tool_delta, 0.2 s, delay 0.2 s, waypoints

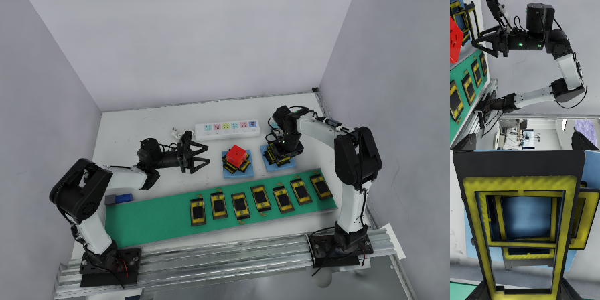R 219 893 540, -3 100 0, 94 3 34, 57. L -90 754 469, 99 2 12, 1 -100 3, 83. Camera 967, -2 84 55, 100 3 0

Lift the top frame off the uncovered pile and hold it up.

R502466463526506504484 L500500500500501501499
